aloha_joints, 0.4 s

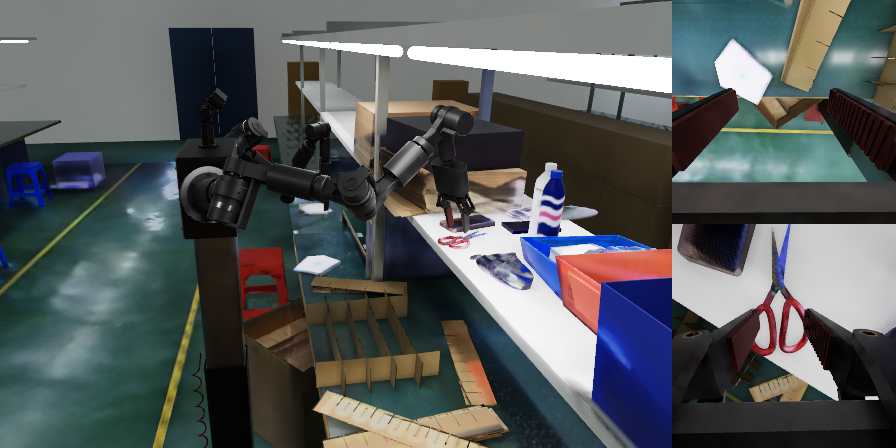R joints -22 39 81 -64 64 109 -13, 681 -348 571, 29 21 -93, 56 -83 -1, 48. L joints 50 71 -94 -113 -47 143 -49, 374 473 376, 0 3 -100, 1 -100 -3, 86. Camera 125 -1705 1094, 13 93 -34, 99 -14 0
[0.866, 1.246, -1.649, -1.964, -0.818, 2.502, -0.857, 1.00, -0.391, 0.680, 1.419, -1.114, 1.120, 1.907, -0.234, 0.55]

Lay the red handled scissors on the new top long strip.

[0.866, 1.246, -1.649, -1.964, -0.818, 2.502, -0.857, 1.00, -0.324, 0.802, 1.372, -0.943, 1.003, 1.815, -0.300, 0.57]
